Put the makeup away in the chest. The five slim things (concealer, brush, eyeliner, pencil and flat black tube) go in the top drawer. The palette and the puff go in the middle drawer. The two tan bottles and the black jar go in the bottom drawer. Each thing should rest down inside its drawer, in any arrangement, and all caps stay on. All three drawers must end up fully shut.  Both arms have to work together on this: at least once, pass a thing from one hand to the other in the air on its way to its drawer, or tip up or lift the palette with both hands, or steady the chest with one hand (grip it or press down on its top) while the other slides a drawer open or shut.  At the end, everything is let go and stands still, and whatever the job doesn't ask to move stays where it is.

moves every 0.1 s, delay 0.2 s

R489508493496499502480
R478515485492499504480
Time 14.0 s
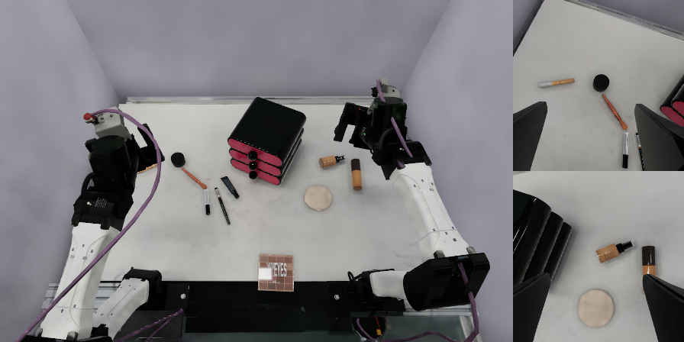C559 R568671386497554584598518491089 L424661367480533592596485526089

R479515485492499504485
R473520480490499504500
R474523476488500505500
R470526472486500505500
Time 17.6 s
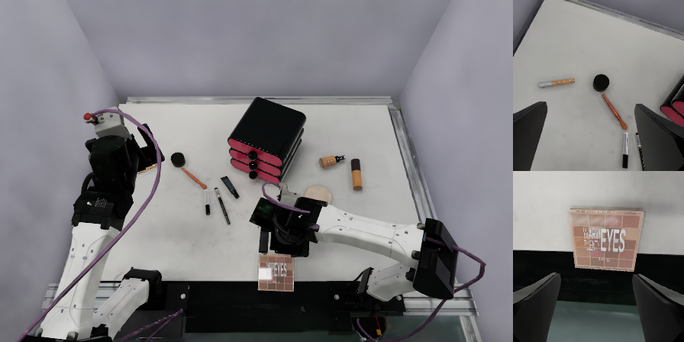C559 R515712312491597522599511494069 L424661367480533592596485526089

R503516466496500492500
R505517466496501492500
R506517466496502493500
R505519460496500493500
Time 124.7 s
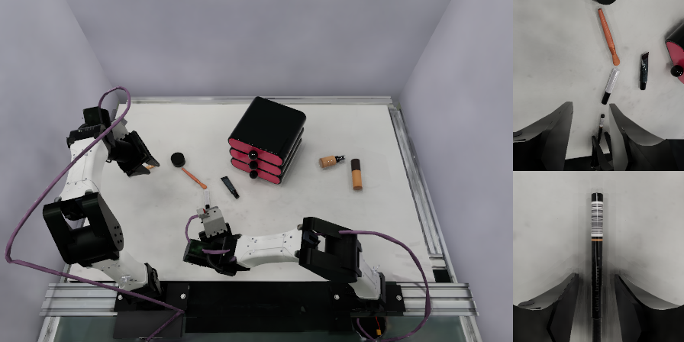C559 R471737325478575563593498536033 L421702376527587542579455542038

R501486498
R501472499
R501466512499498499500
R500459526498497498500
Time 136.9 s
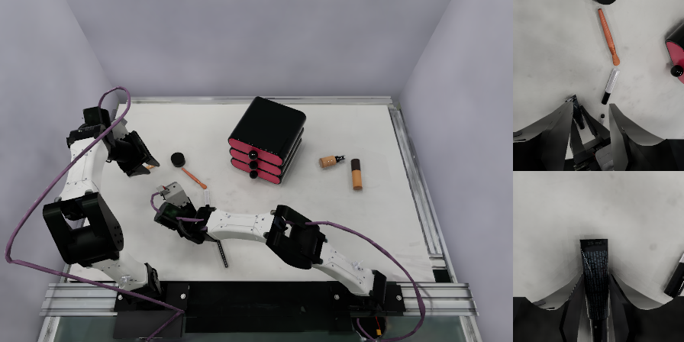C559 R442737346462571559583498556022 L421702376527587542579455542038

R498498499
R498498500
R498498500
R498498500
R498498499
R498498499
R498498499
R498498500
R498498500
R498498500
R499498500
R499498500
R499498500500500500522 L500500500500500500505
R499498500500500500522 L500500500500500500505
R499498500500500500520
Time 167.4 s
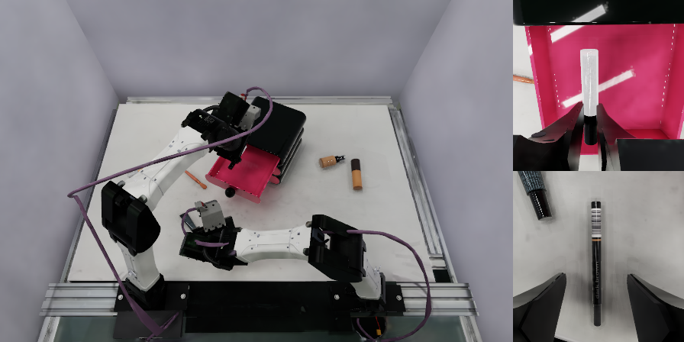C559 R470730326479576561594499534058 L486692376523588543589499455014

R500497503 L503507501
R500497504 L503507500
R500497504 L502507500
R500497504 L502507500
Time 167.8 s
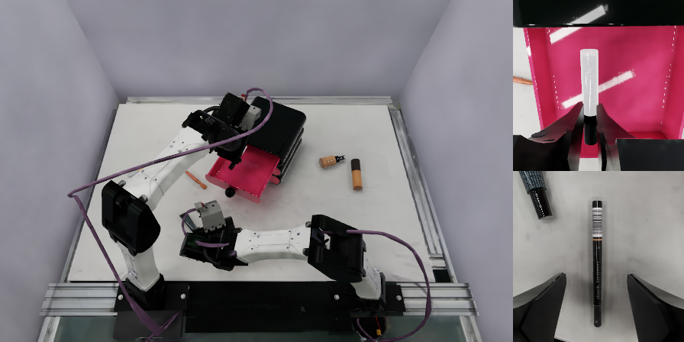C559 R471730325479576561594498535058 L486692377523587543589499455014

R500497504 L502507500
R500497504 L502507500
R500497503 L502507500
R500497503 L502506500
R501498503 L501504500
R502498503 L500502501
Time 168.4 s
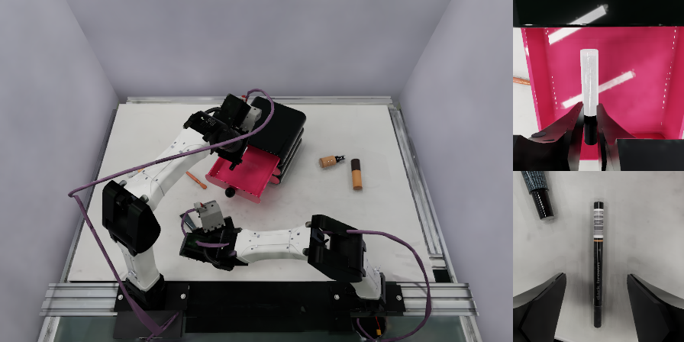C559 R470730326478576561593498536058 L487693376522587543589499455014

R502498503
R503498502
R503498502
R503498502
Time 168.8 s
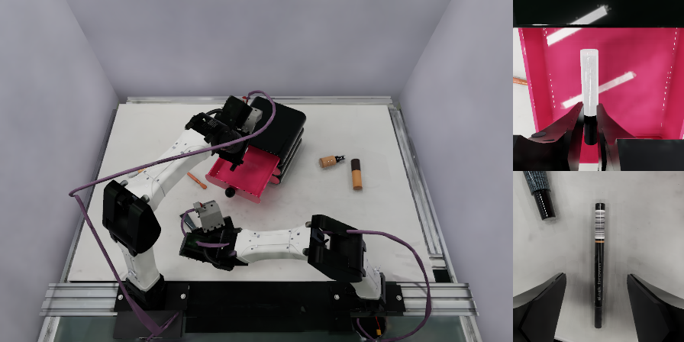C559 R470730326478576561593498537058 L487694376522587544590500456014

R503498502
R502498503
R502497503
R501496503
R501496503
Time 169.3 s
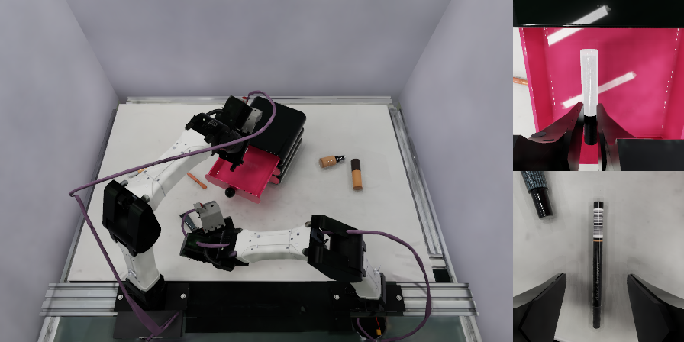C559 R471730326478576561593498537058 L487694377521587544590500456014

R501496503
R501496503
R501496503
R501496503 L498502500
R501496502 L496504499501502500490
R501496502 L496504499
R500496503 L497504500
R500496503 L500503502502502499490
R500496503 L501507503502502499490
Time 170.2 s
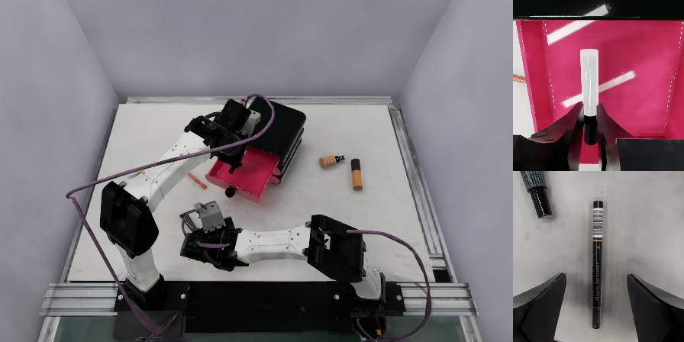C559 R471731326478576561593497537058 L486695375521587544590500456014

R500496502 L500509502
R501496502 L501507503
R501496502 L501506503
R501496502 L501506503
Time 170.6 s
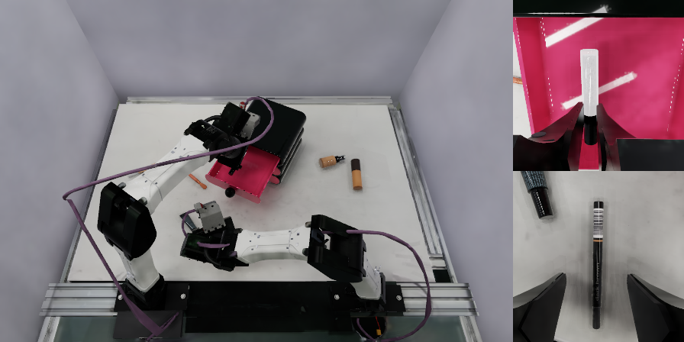C559 R471731326478576561593498537058 L486698375522587544590500456014

R500495502 L501505503
R500495503 L500506503
R500495502 L501507503
R500496502 L500507502
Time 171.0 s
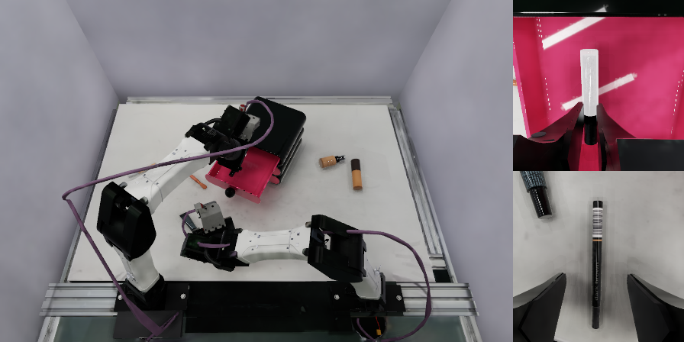C559 R471730326478576561593498537058 L486700375522587545590500456014

R500497502 L500508502
R500497502 L500507502
R500497502 L500506503
R500497503 L500506502
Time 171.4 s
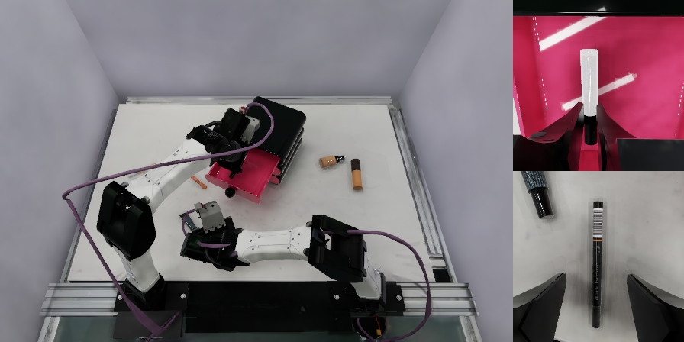C559 R471730326478576561593498537058 L486703375522587545590500456014

R500497503 L501506502500502500490
R500497502 L501507502
R500497502 L501509502
R500497502 L501511501499502501490
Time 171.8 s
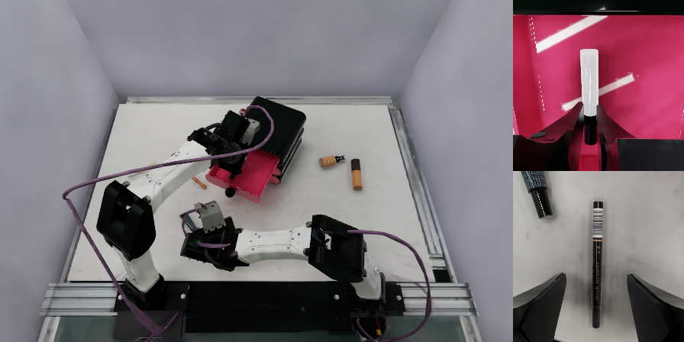C559 R471730326478576561593498537058 L486704375522587545590500456014

R500497503 L501512501
R500497502 L501509501
R500497502 L500508501
R500497502 L500508501498502502490
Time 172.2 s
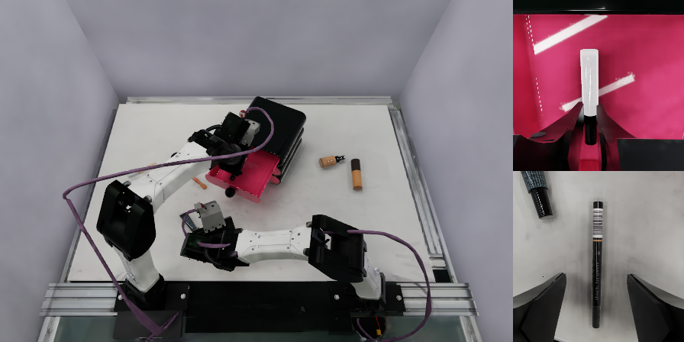C559 R471730326478576561593498537058 L486705376522586545590500456014

R500497502 L500508500498502502490
R500497502 L500508500498502502490
R500497502 L499508500498502502490
R500497502 L499508500498502502490
R500497502 L499508500498502502490
R500497501 L499508500498502502490
R500498501 L499508500498502502490
R500498501 L499508500498502502490
R500498502 L500508500498502502490
R500499502 L500508500498502502490
L500508500
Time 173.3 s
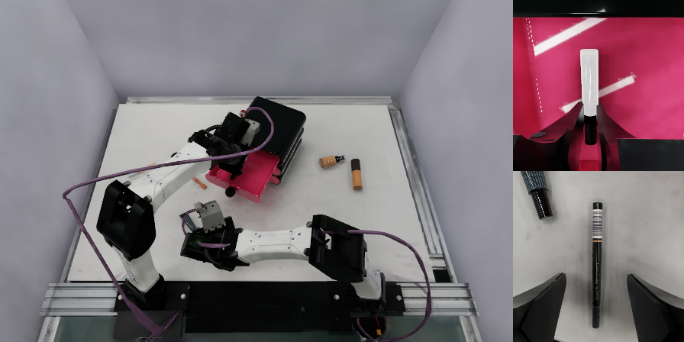C559 R471730326478575562593498537058 L486705376523586546590500456014

L500508500
L500508500
L500508500
L500500500500500500490
hold
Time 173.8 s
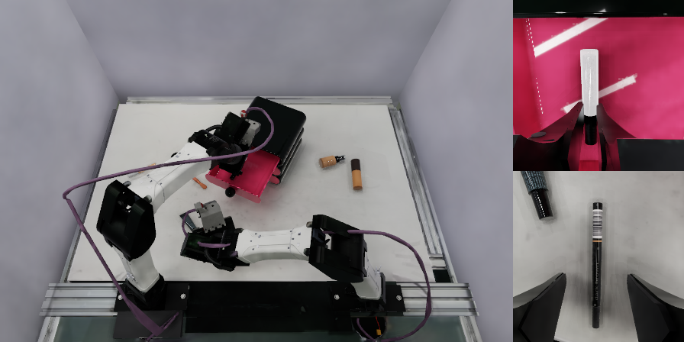C559 R471730326478575562593498537058 L486705376523586546589500455014

L500499499
L500498499
hold
R500502500500500500482
R500505500500500500482
R501508500500500500487
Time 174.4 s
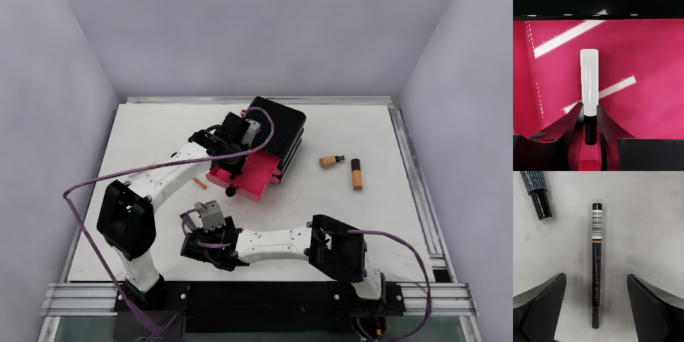C559 R471730326477575562593498536047 L486705376523586546589500455014

R502511500
R503511500
R502512500
R502513500
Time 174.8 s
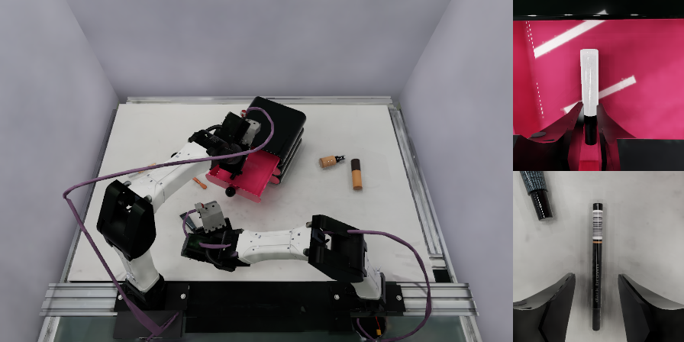C559 R471731326477575562593499536040 L486705376523586546589500455014

R503515500
R503517500499500497500
R503515500499500497500
R502517500499500497500
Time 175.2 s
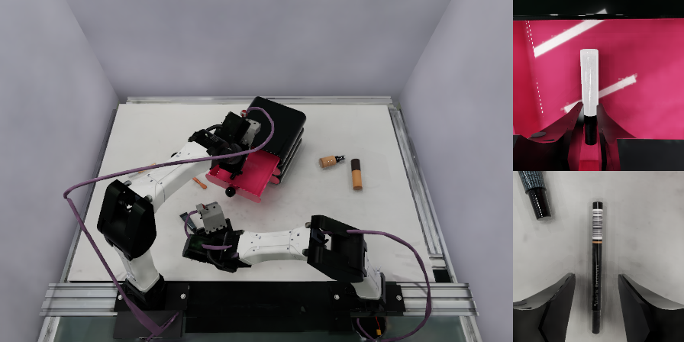C559 R471732326476575562593499536040 L486705376522586545589501455014

R503520500499500497500
R503521500499500497500
R505524500499500496500
R505526500499500495500
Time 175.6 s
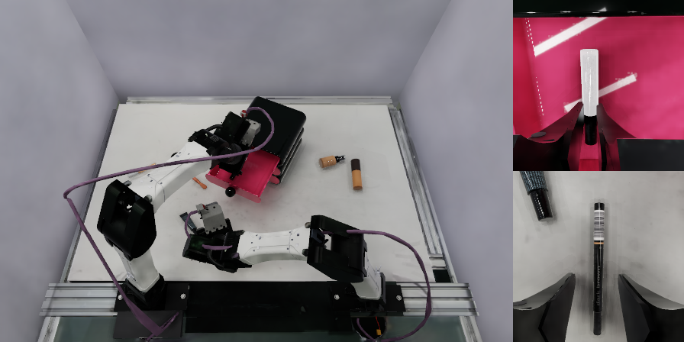C559 R470732326475574562593500536040 L486705376522587545589501455014

R505526500499500495500
R506528500499500495500
R506530500499500495500
R506529499499500495500
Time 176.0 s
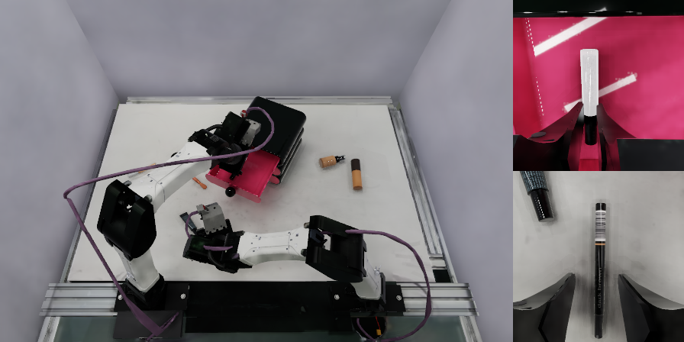C559 R470734326475574562593501537040 L486705376522587545589501455014

R506529500499500495500
R506529500499500495500
R506527500499500495500
R506529500499500495500
